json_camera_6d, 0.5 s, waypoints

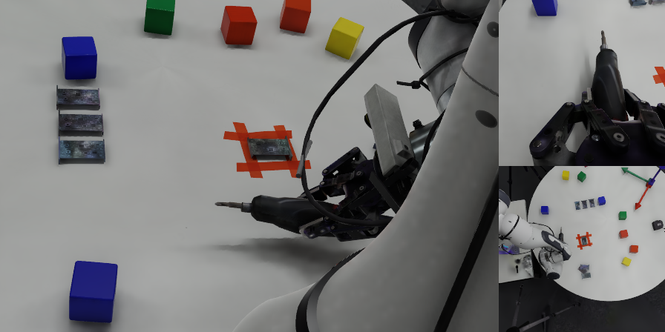R 76 65 877, -83 40 39, -2 -72 69, 43. Camera 701, 20 -68 -71
{"arm": {"position": [0.076, 0.065, 0.877], "rotation": [-0.562, -0.562, -0.607, -0.022, -0.723, 0.691], "gripper": 0.043}}

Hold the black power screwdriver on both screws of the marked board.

{"arm": {"position": [0.072, 0.077, 0.885], "rotation": [-0.566, -0.561, -0.604, -0.025, -0.720, 0.693], "gripper": 0.003}}
